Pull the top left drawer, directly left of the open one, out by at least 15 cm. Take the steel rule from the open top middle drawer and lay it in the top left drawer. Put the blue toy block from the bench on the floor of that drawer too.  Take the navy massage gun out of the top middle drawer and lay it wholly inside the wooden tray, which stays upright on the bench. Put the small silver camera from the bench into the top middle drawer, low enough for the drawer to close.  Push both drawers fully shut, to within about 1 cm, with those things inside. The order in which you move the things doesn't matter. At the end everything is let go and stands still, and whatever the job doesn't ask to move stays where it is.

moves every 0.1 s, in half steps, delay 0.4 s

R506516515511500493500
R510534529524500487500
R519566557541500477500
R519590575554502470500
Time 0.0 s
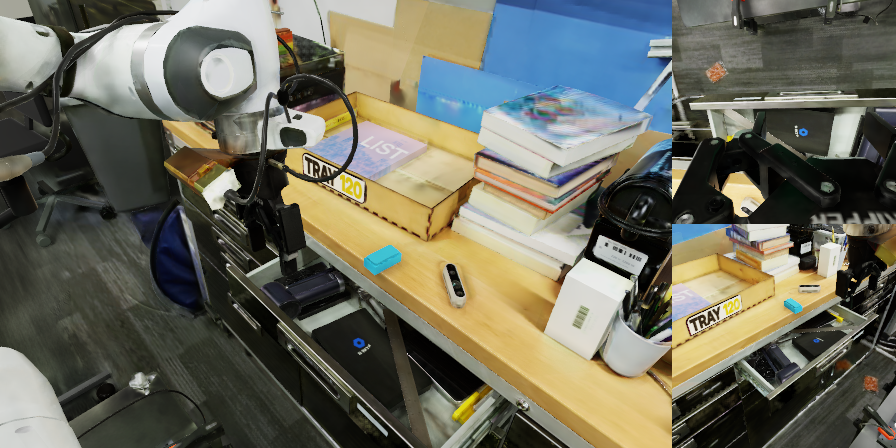C537 R475613371508598481443520580085e405524286

R513604590556506469500
R508608598554508470500
R501606609539510479500
R500604619526512487500
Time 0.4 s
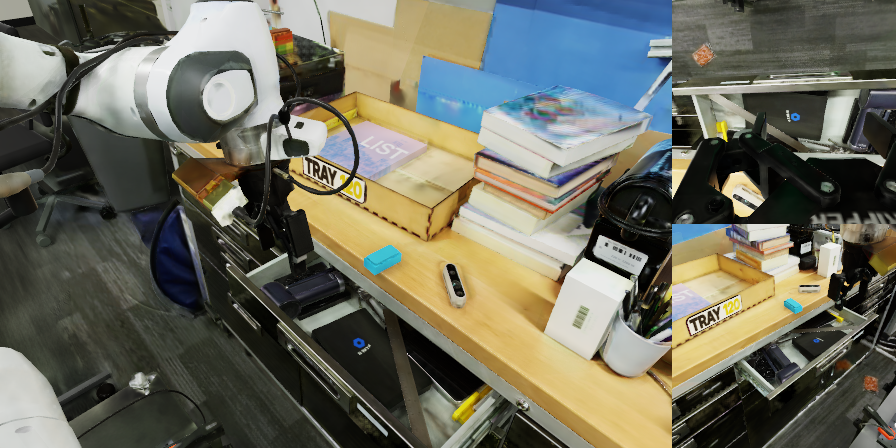C537 R479619378514599493443514581085e405524286

R500604629511514495500
R501606641504514502500
R499602637501512508500
R498596631504510513500
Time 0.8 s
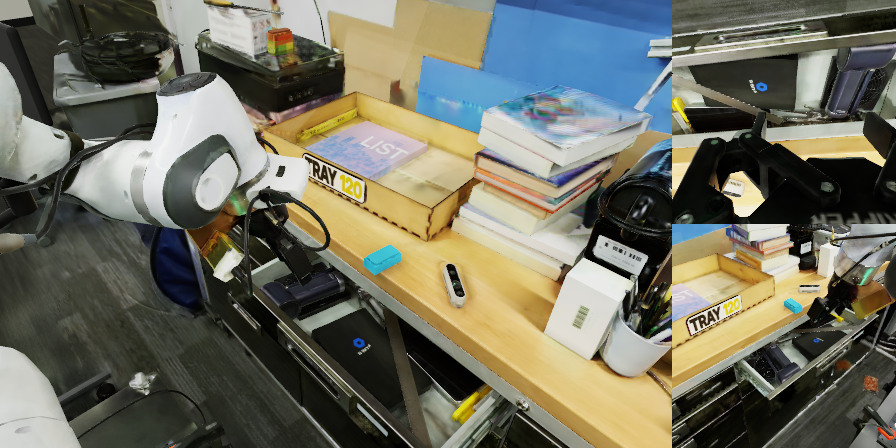C537 R480634393529594517446502584085e406523291

R499578607506508515500
R500564581506508515500
R503540555503508510500
R504520535501506504500
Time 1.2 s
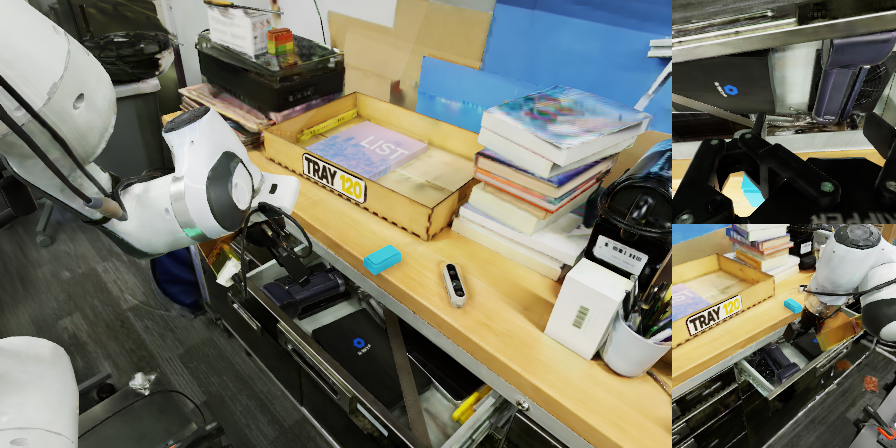C537 R479649407535592515450505587085e421522310

R506504521
R507496511
R507494507
R507494505
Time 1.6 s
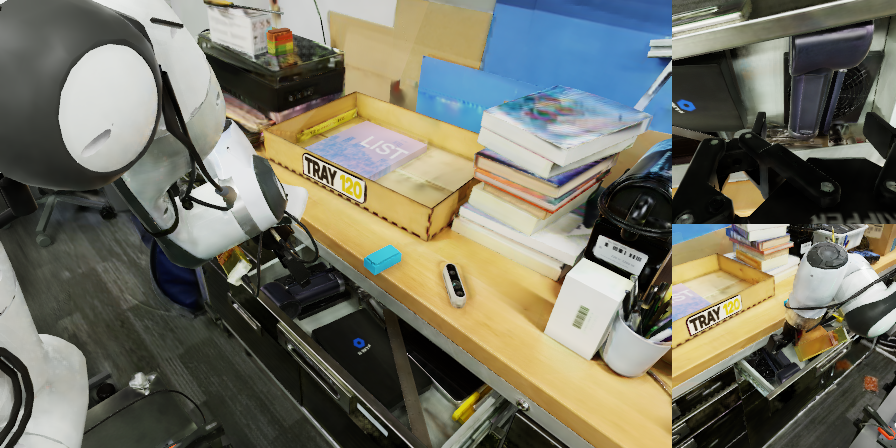C537 R479659417529594516452500588085e444525318

R505494505
R501496504
hold
hold
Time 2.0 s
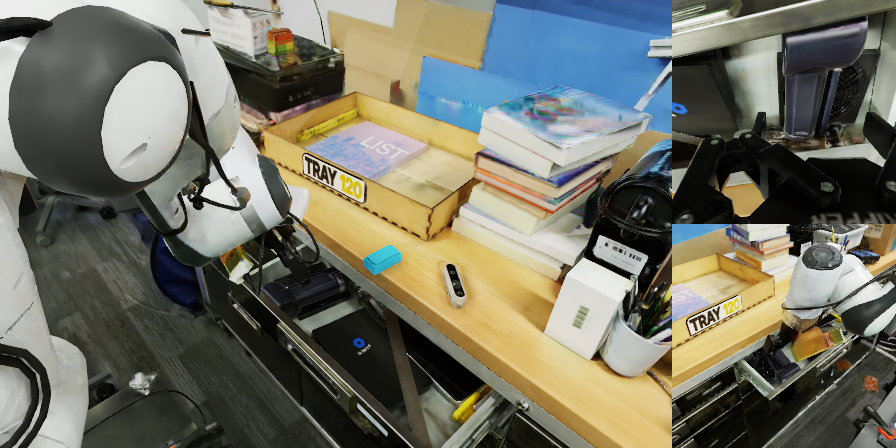C537 R479659419529594517453499588085e447526319

hold
hold
hold
R500532498500498502500
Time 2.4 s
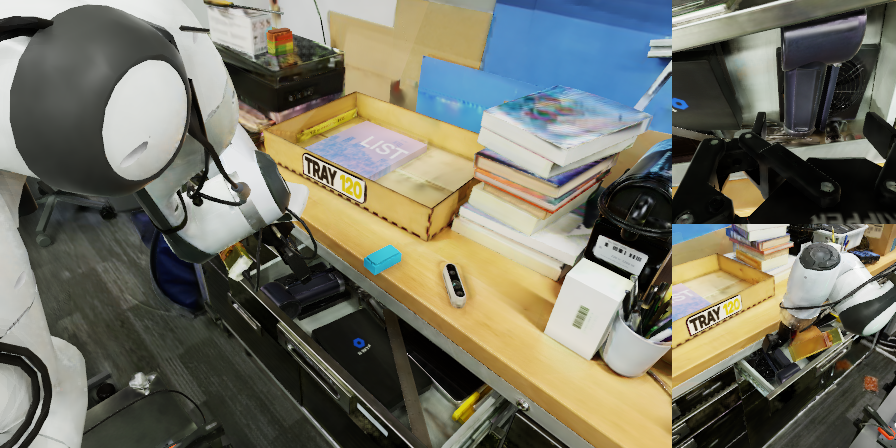C537 R479658420531594516454500589085e447526319

R500560498500494502500
R498586500500494502500
R494602503501494506500
R491592509501496506500
R491576511501498506500
R490546515501500506500
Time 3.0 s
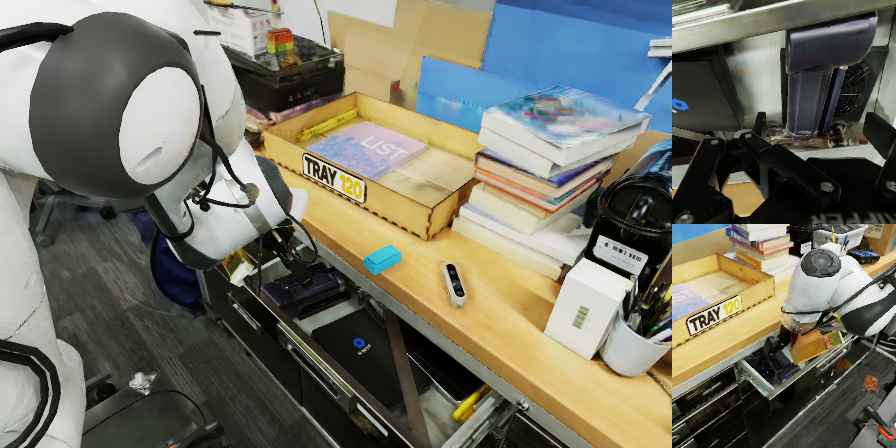C537 R480662419532593516452502588085e450527320

R492522513
R495504511502500502460
R497496508502500500460
R498494504502500500460
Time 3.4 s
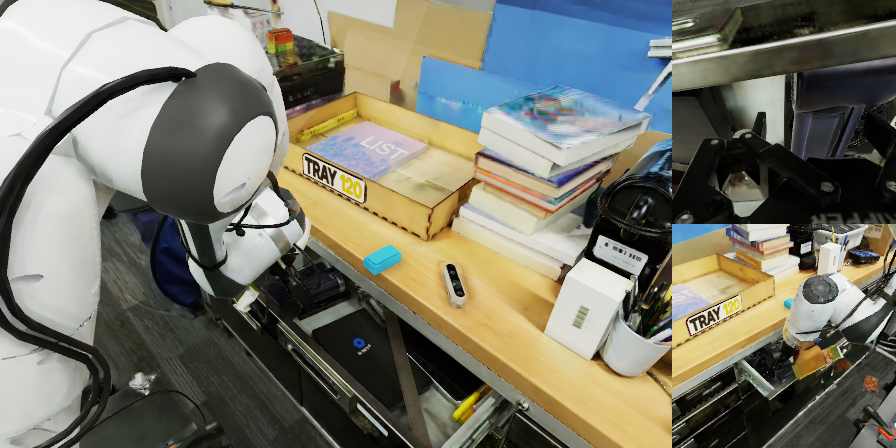C537 R480674418531594516451502587085e460533325

R498496502502500500460
R498496502502500500460
R498496500502498500460
R498496502502498500460
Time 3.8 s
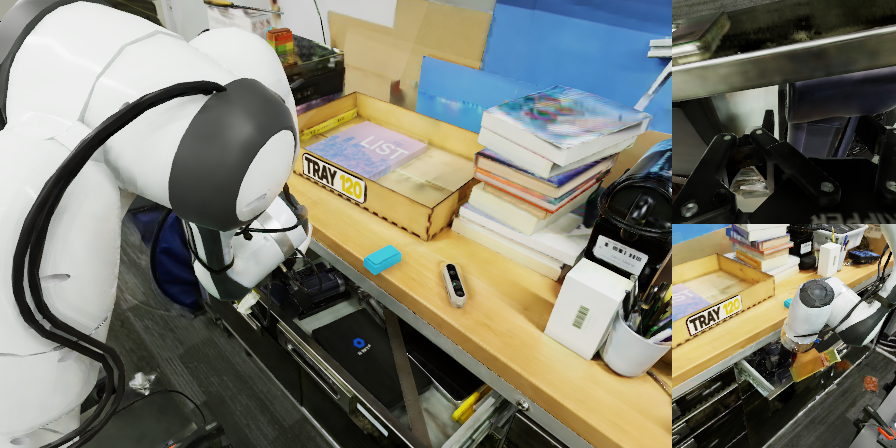C537 R479677419529594516451501587072e463535327

R498496502502498500460
R498496502502500500460
R498496502
R498496502
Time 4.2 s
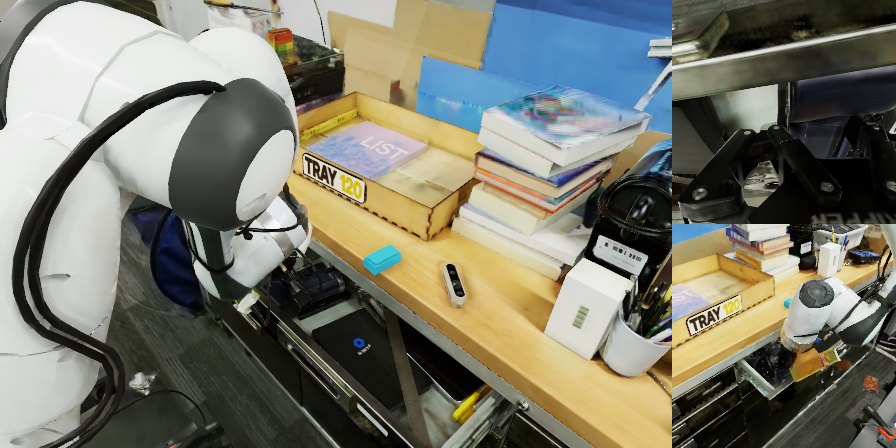C537 R480677419530594516451501587050e463535327

R498496502
R498496502
R503484504498500504490
R509472507495500505490
R513466510488498513490
R517458510484496516490
R519456506479496520490
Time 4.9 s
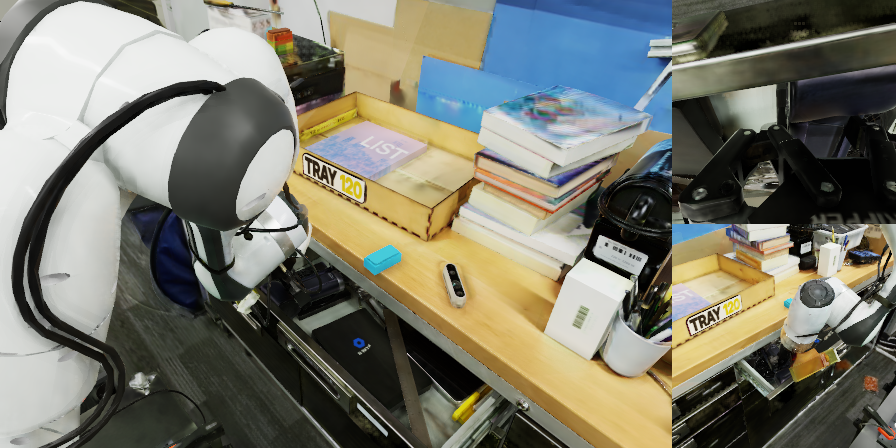C537 R479677419529594517451500587050e463535327

R518458500475496519490
R510464497473496523490
R502468496473496527490
R497470496472494531490
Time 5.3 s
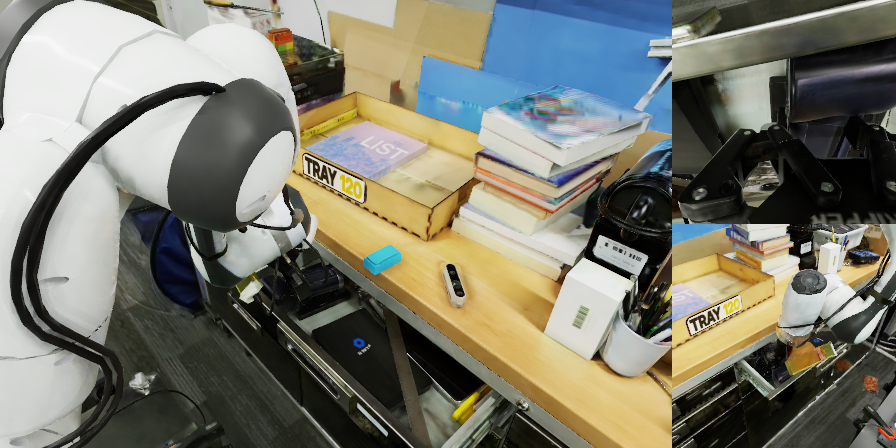C537 R479675421524596514452499588050e463535326

R492472497472494535490
R487468494471494539490
R479464491473494541490
R464452481475494539490
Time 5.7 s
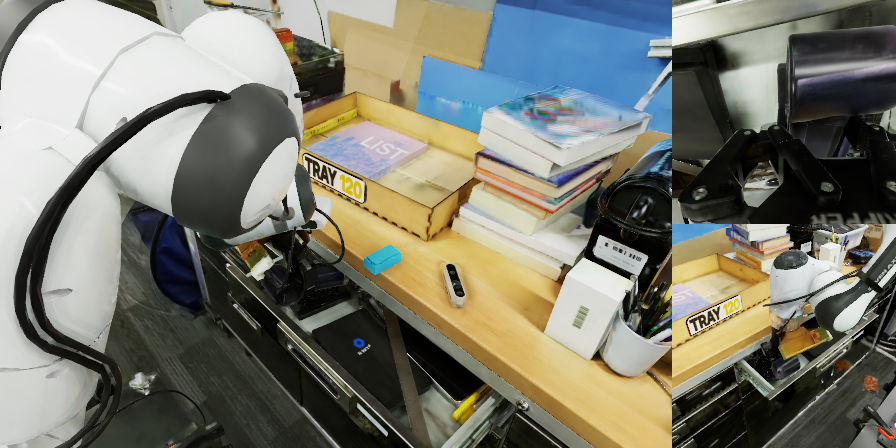C537 R481669421515599503453505588050e464535324

R451440472477494538490
R444416463487494525490
R442396461499494512490
R456384460506494499490
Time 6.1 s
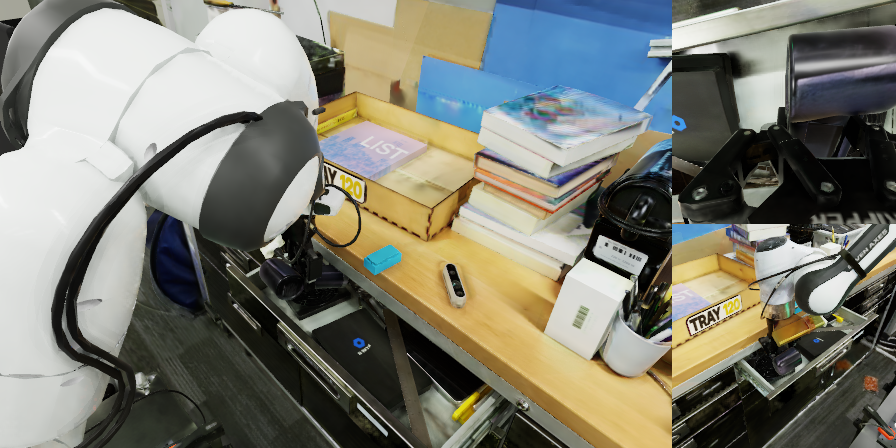C537 R481665419502599490452510587050e467536324

R472382452510494485490
R489418454506494483490
R503458456500494482490
R511490461494494487490
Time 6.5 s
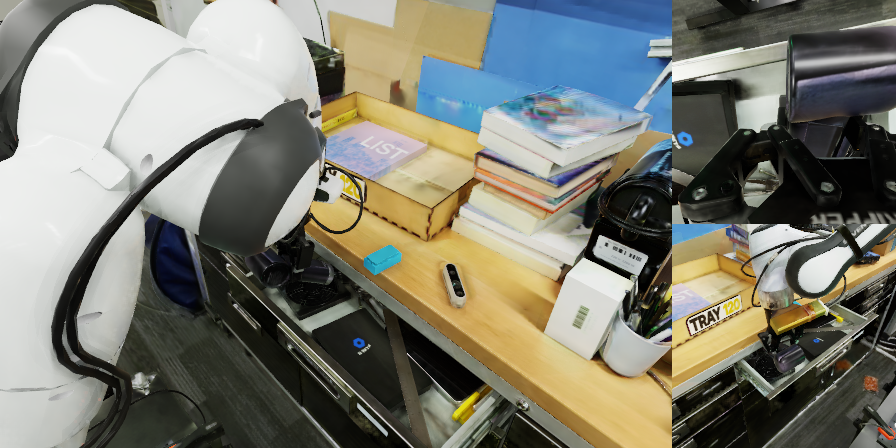C537 R473656418491599487451507587050e465534321

R507498475497494496490
R505496489500494504490e480496498
R502492496501496506490
R502492500501496506490
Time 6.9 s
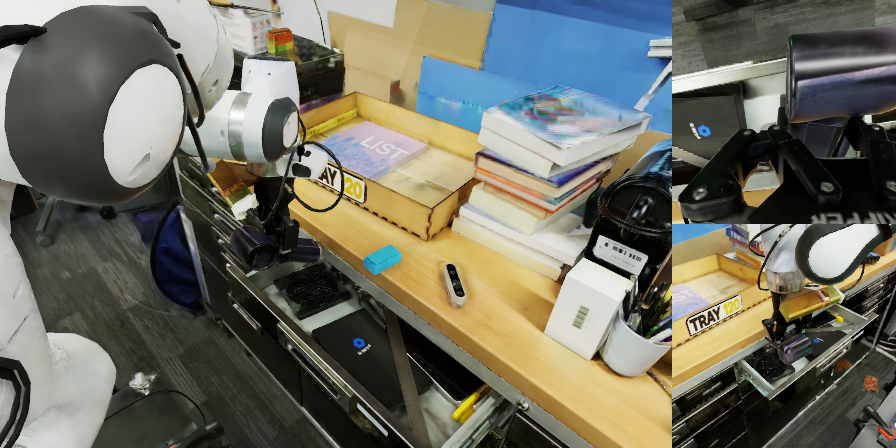C537 R470644414498600491451507587050e446525315

R498492502
R494492503
R494494503
R498494502
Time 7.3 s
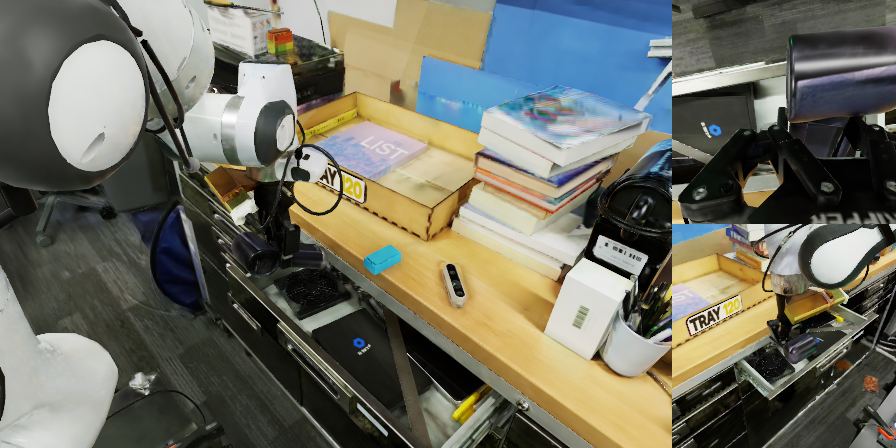C537 R471645412499600490451508587050e442524316

R500496500
hold
hold
hold
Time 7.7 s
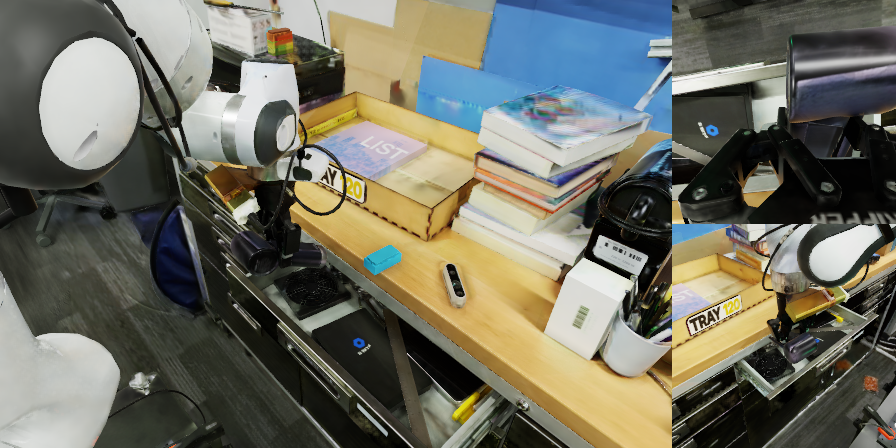C537 R471644412498600491450507586050e441524315

hold
R505474505500498498490
R513448510502496498490
R528404520505492495490
R541370525505488489490
R566356540506484483490
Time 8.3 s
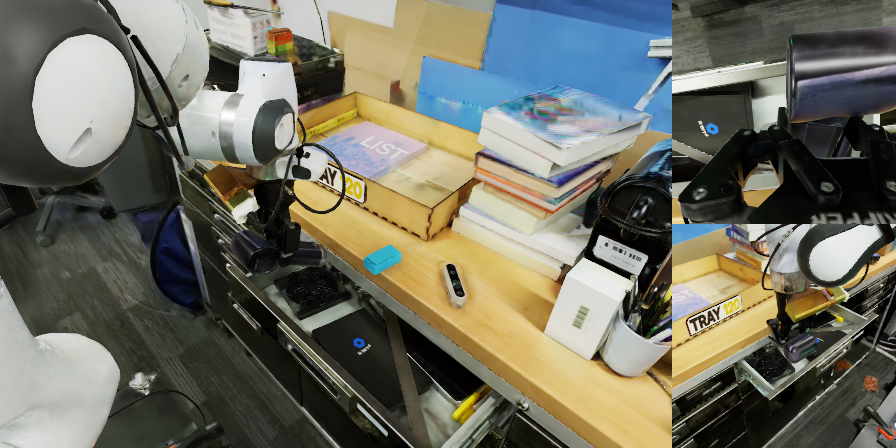C537 R471644412498600491449507586050e439523316

R584356553508484481490
R601386565510484485490
R589430547507490493490
R603456561510490499490
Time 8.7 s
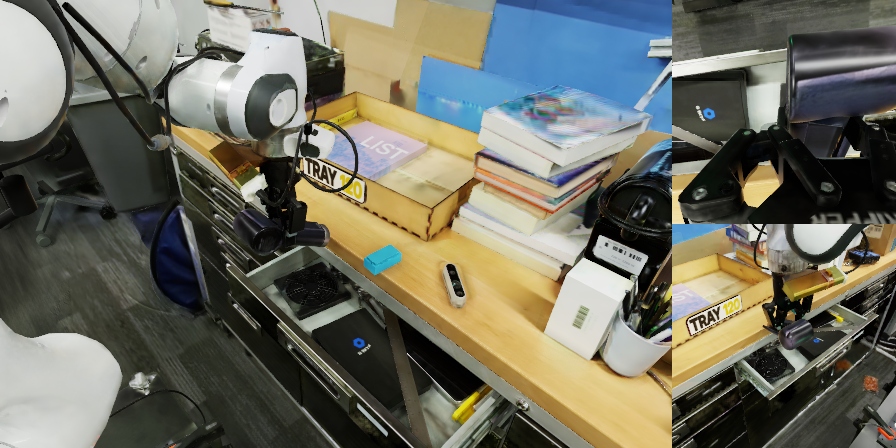C537 R474632416497600495446503584050e431523317

R615482581513492506490
R630496603515492506490
R637516616515492508490
R638532622511492507490
